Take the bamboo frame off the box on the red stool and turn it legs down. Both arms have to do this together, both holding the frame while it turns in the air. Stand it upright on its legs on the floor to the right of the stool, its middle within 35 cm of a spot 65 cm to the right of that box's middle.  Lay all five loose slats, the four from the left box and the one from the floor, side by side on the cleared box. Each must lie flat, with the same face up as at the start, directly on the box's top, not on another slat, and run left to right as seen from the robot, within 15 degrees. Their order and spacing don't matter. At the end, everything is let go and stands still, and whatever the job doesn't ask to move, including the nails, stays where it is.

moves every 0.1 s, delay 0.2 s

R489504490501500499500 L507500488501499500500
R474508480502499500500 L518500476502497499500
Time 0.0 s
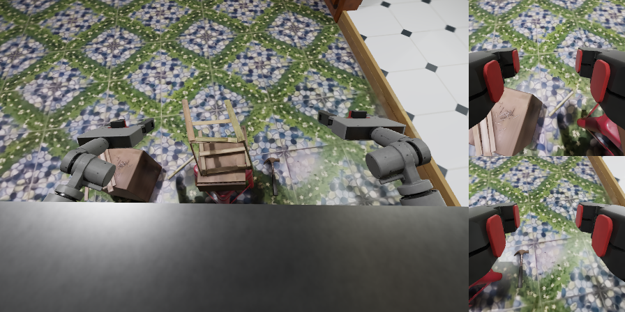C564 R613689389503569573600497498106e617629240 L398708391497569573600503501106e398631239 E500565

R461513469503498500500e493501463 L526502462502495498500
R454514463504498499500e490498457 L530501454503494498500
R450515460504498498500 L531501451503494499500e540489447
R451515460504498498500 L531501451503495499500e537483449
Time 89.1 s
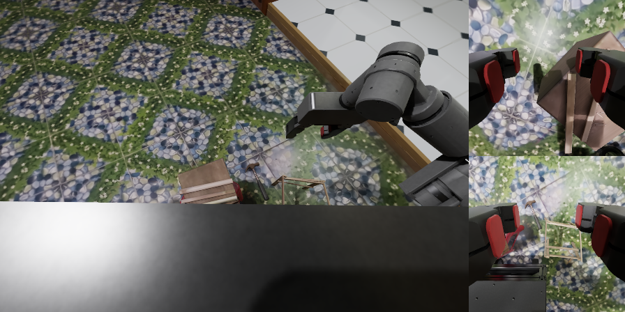C564 R566671356500596528600500499106e617598294 L293760273489599510566500575106e361619231 E500565

L548488472498502498500
L553494470497502498500
L554498470497501498500
L555499470498501498500
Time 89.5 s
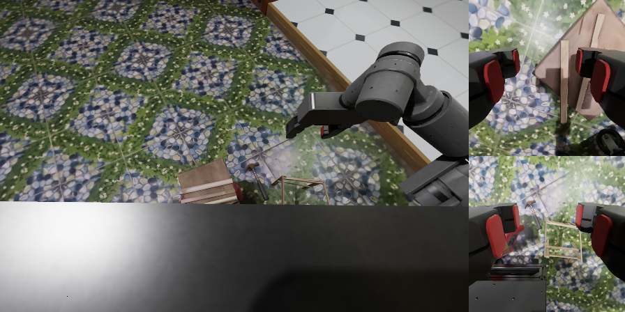C564 R566671356500596528600500499106e617598294 L312755262492599508567500574106e376623216 E500565

L555499470498501498500
L554500470498501498500
L554500471498501498500
L548507474
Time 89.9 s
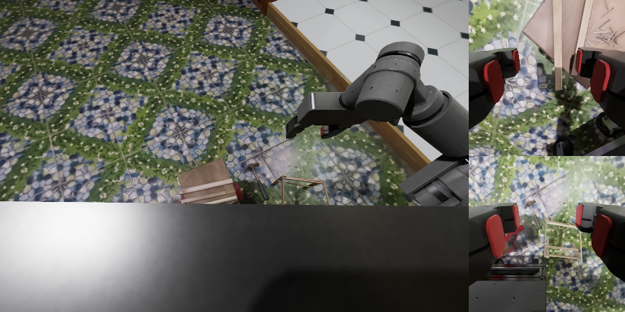C564 R566671356500596528600500499106e617598294 L335755251494600505568500573106e393623205 E500565

L542514478e528491480
L522516488e508495486
L505516495
L498513499
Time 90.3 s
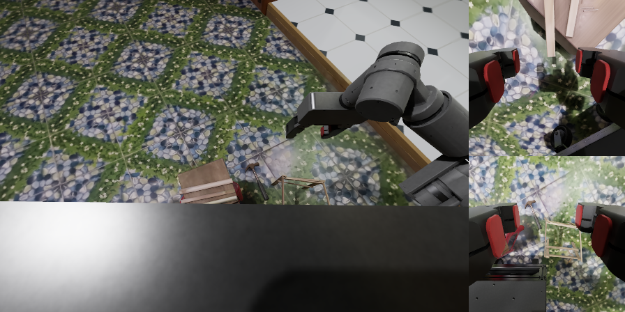C564 R566671356500596528600500499106e617598294 L353760241497600503569500573106e405620199 E500565

L498510502
L500506501e493501497
L500502501e494501496
hold
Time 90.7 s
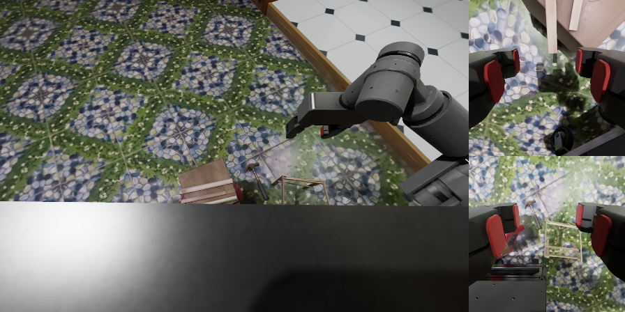C564 R566671356500596528600500499106e617598294 L352764242496600504569500573106e404620199 E500565

hold
hold
L500505501500499500479
L500510502500497500479
L500510503500497500490
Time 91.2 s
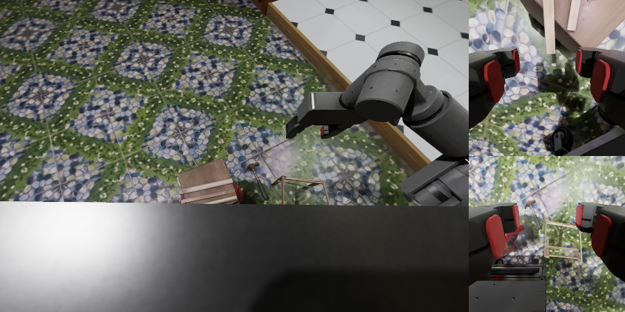C564 R566671356500596528600500499106e617598294 L351764242496600504568500573072e403620199 E500565

L500509504500497500475
L500513503500498500495e491502502
L500518502500499500489e488502502
L499516502500500500492
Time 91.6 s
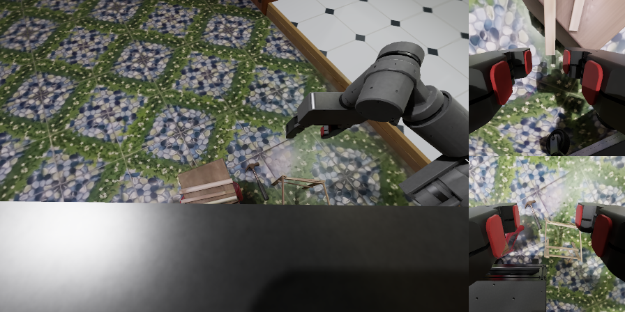C564 R566671356500596528600500499106e617598294 L352769243496600504565500576057e401622201 E500565

L499512500500500500508
L499507501
L499505501
L500503501
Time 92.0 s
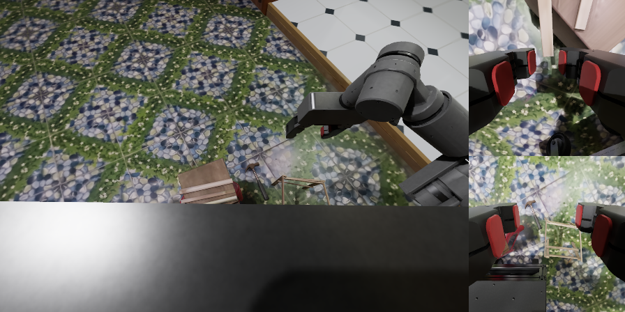C564 R566671356500596528600500499106e617598294 L351774242495600503565501576034e399622202 E500565

L500502501500500500485
L500502501500500500472e494499497
Le494499496
L499500500500500500489
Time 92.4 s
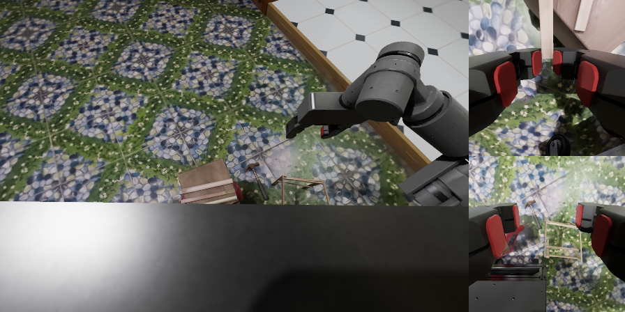C564 R566671356500596528600500499106e617598294 L351775243495600503565500576021e398622203 E500565

L500499499500500500491
hold
L500499500
L500497500
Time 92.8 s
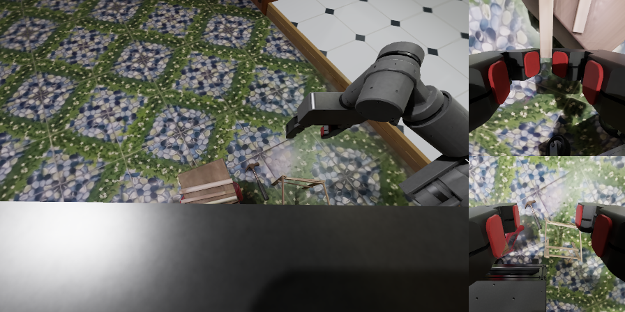C564 R566671356500596528600500499106e617598294 L351775243495600503565501576003e397622202 E500565

L500495500
L500491499
L500487499e498495489
L500483499e498493487
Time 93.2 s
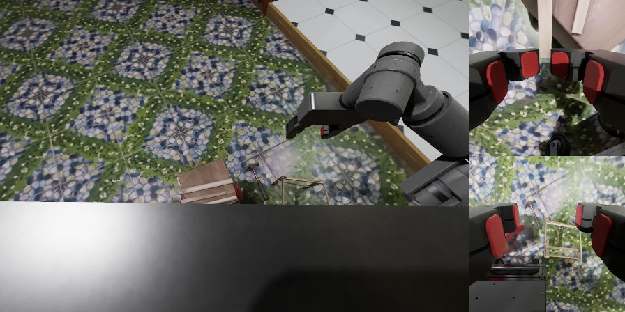C564 R566671356500596528600500499106e617598294 L351772244495600504565500576003e397621200 E500565

L501480499
L500487499
L501497498
hold
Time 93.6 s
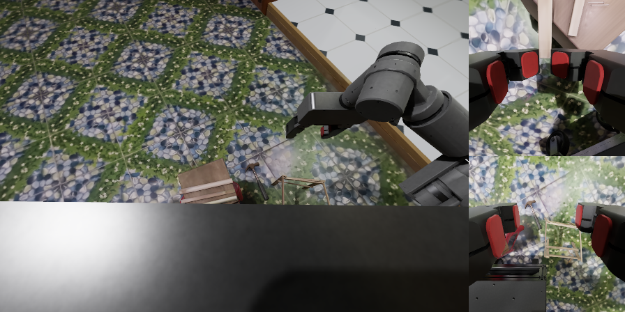C564 R566671356500596528600500499106e617598294 L350766244495600504566500575003e397620197 E500565

hold
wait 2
L506485506500503500498
L511471512500507500498
L518458519499512500498
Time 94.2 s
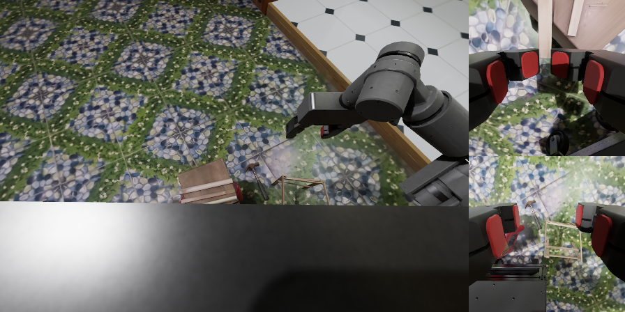C564 R566671356500596528600500499106e617598294 L352763244496600503566500575003e398619196 E500565

L523450525499515500498
L529454532499519500498e497500497
L531460537498521501498e490506506
L532472544498523501498
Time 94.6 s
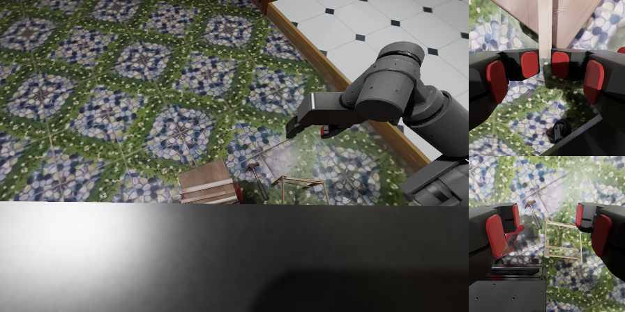C564 R566671356500596528600500499106e617598294 L362745255496600503581501559003e401619196 E500565

L534482549499525501498
L535487553499526500498e513520543
L536489553499525500498
L533490550499525501498
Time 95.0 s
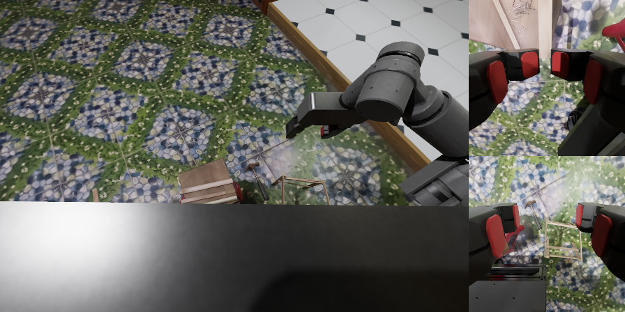C564 R566671356500596528600500499106e617598294 L377736274497600502596502527003e402625207 E500565

L532491546499525501498
L532492544499525500498e483509541
L532494541499525500498e483507542
L530495537499526501498
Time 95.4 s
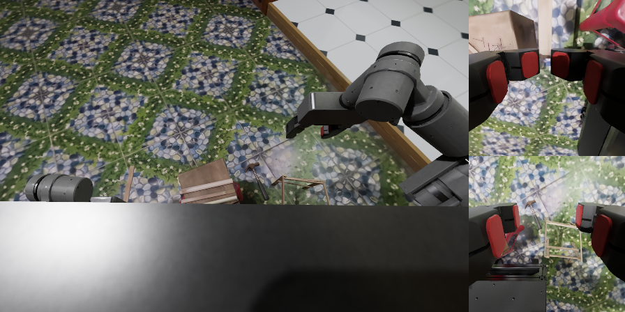C564 R566671356500596528600500499106e617598294 L391732294497600501599503490003e399630224 E500565

L531496534499526501498
L531497532499525500498
L530497529499525500498
L530498526499525500498
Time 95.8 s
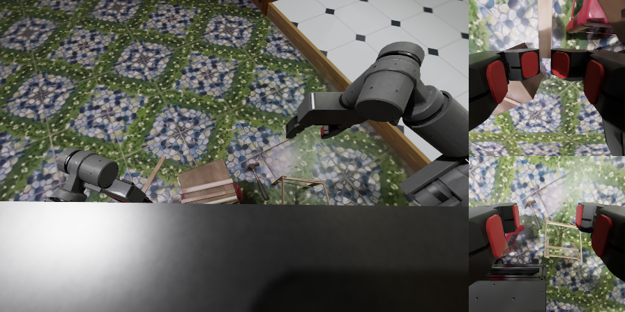C564 R566671356500596528600500499106e617598294 L404731308497600501589503454002e396631240 E500565

L529499524499525500498
L529500522499526500498
L529500521499526500498
L529501521499525500498
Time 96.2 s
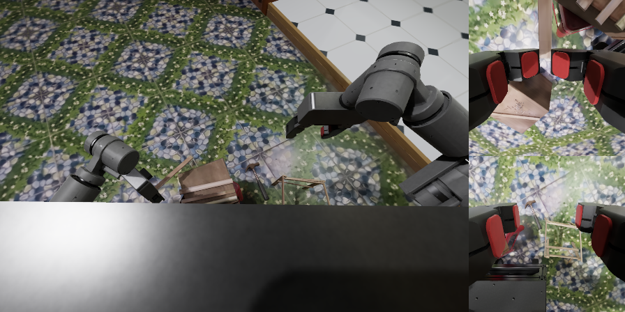C564 R566671356500596528600500499106e617598294 L417731318496600500566502425002e396629254 E500565

L529500521499525501498
L531505522499525500498e506487536
L531511523499524500498e507484537
L523521519499516500498
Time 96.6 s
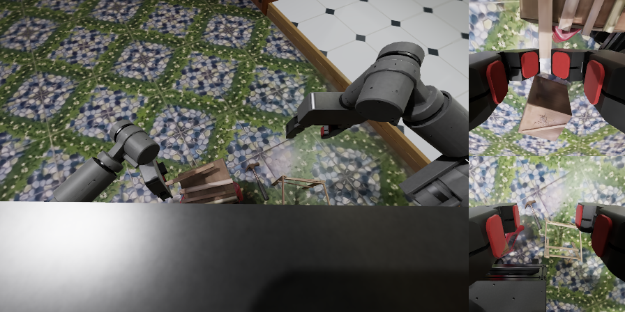C564 R566671356500596528600500499106e617598294 L429732326496600499534501406002e399625267 E500565

L515528515500508500498
L508520508
L503509503
L500503500
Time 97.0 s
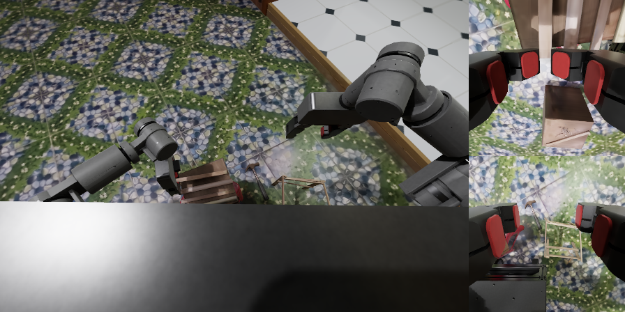C564 R566671356500596528600500499106e617598294 L435741331495600499519500402002e402621276 E500565

hold
hold
hold
L500498500500500500518
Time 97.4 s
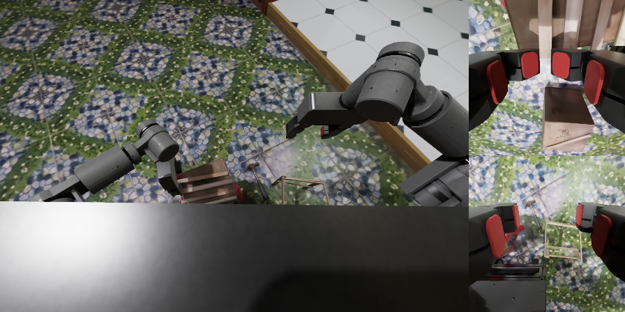C564 R566671356500596528600500499106e617598294 L436742332495600499519500402002e403621276 E500565

L500495500500500500518
L500493500500500500537
L500492500500500500515
L500491500500500500525
L499489500500500500520e492498505
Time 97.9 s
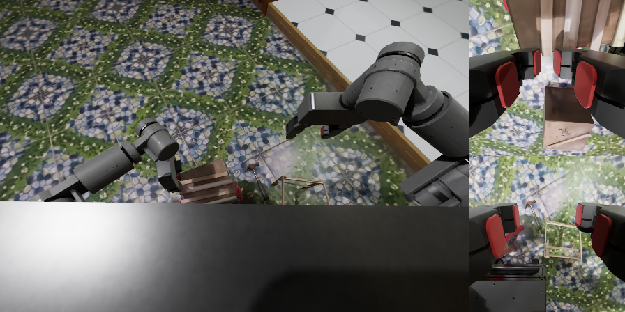C564 R566671356500596528600500499106e617598294 L436739332496600499518500402044e402621276 E500565

L499487499500500500531e491497506
L499484500500500500526
L478491499501492500528
L457499498501484500519
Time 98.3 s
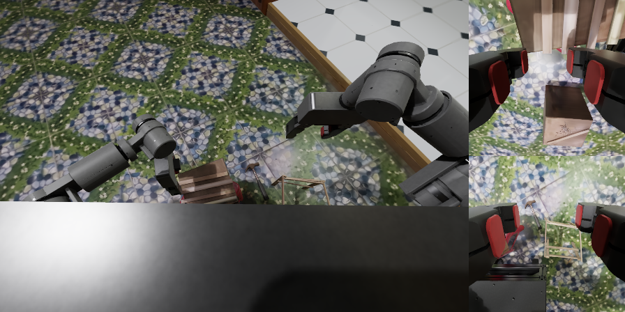C564 R566671356500596528600500499106e617598294 L436734332496600499518500402088e398621276 E500565

L440503497502479500507
L435503495502477500500
L434503495502476500500
L435503496502476499500
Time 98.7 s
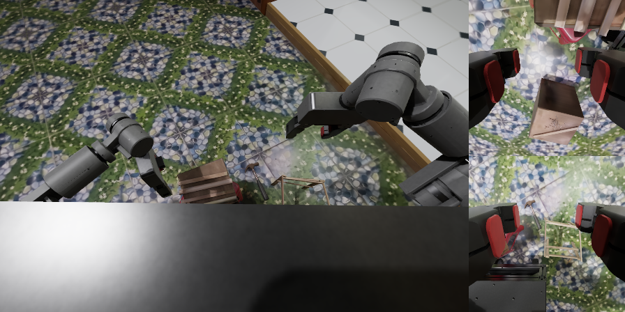C564 R566671356500596528600500499106e617598294 L415733331497600501545503411106e387623269 E500565

L434503495502476499500
L435503495502476499500
L436504493502476500500
L437504492503475500500
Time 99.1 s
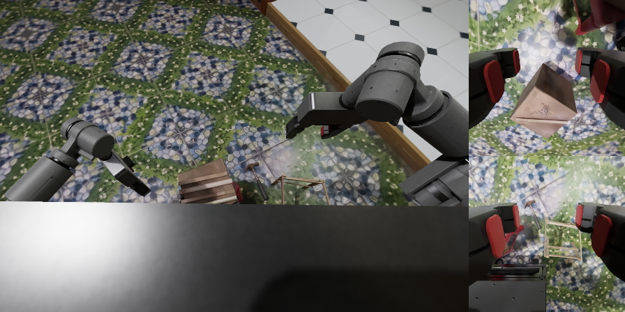C564 R566671356500596528600500499106e617598294 L387734330497600503573505432106e375624259 E500565

L438504489503475499500
L439505488502476499500
L441505486502475499500
L443505485503475499500
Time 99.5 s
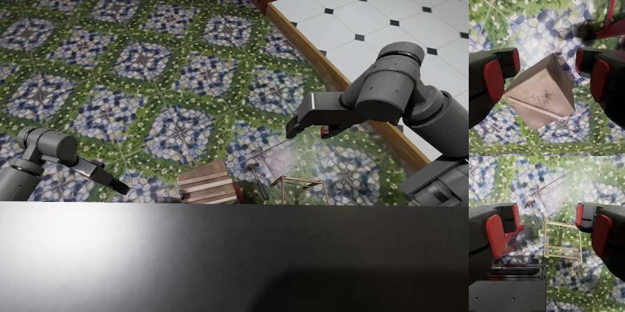C564 R566671356500596528600500499106e617598294 L361735327496600506592506462106e368623251 E500565

L445507481502475499500
L447507480502475499500
L449507478503476500500
L451508476503476500500
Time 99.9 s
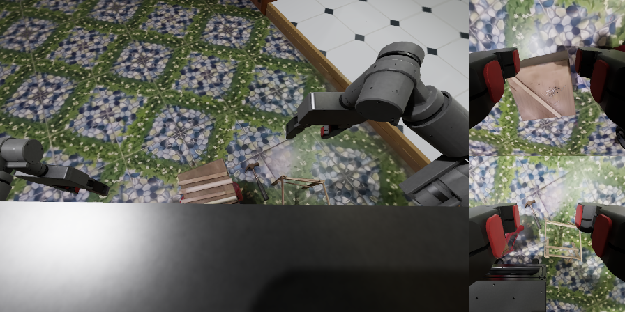C564 R566671356500596528600500499106e617598294 L337737319495600508600505499106e364622245 E500565

L452509473502475499500
L453508473502475499500
L452510474503475499500
L452512474503475499500
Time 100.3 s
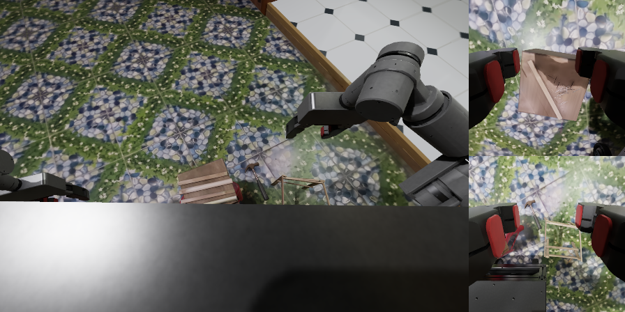C564 R566671356500596528600500499106e617598294 L317741308492599509594504534106e362620241 E500565

L454520478502479500500
L457528483502482500500
L465531489502487500500
L470531495502490500500
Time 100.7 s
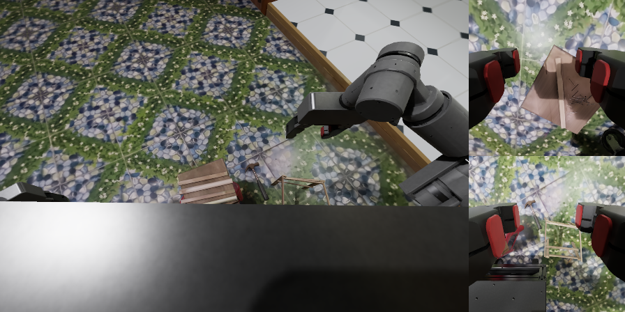C564 R566671356500596528600500499106e617598294 L298750297490599509578502562106e357617244 E500565

L484524501501495500500
L494515504
L498510505
L499509503
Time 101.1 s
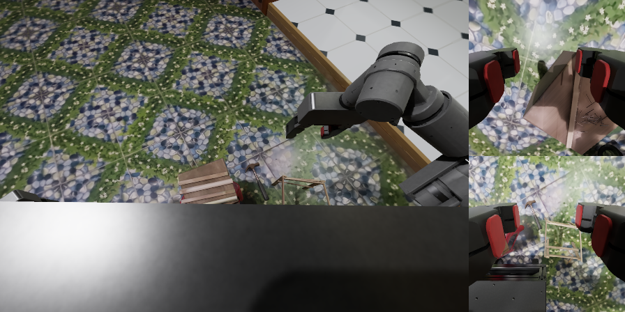C564 R566671356500596528600500499106e617599294 L290760296489599510573501568106e351611256 E500565

L499505502
L499502501
hold
hold
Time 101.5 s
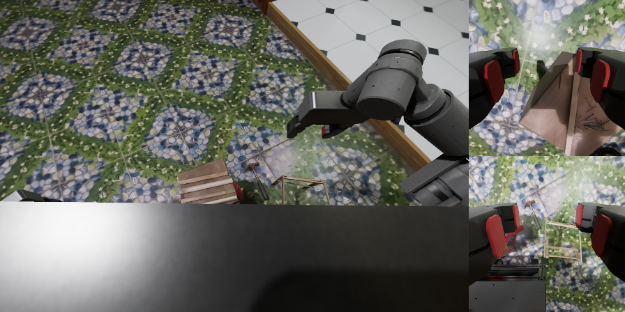C564 R568670355501596528600500498106e618598292 L293761297490599510574501568106e351608262 E500565

hold
hold
L499506500
L499510501
L499513500
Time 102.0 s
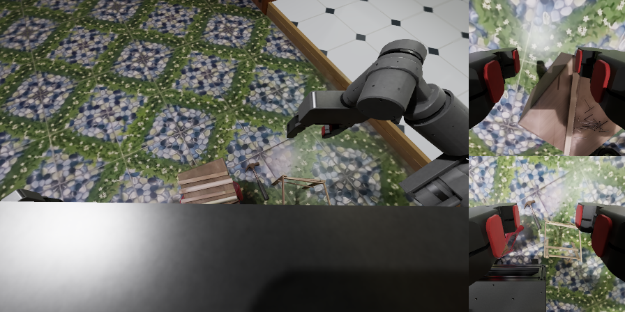C564 R569670355501596528600500498106e618599293 L292762298490599510574500568106e351609262 E500565

L498513501e499517499
L500511500e501516496
L502507497
R500495500 L507503492
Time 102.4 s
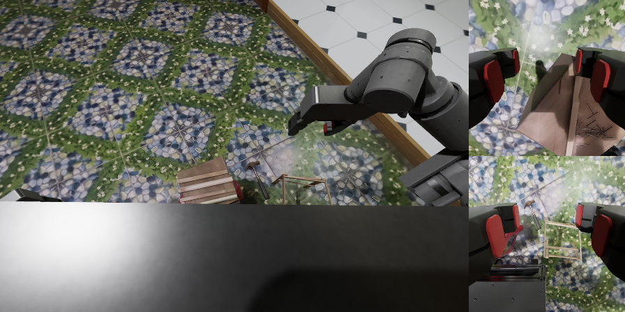C565 R568668355501596528600500498106e617598294 L291763298490599511573500568106e351610260 E500565

R500495499 L509502488
R500497500 L510502483
L511502484
L511501487
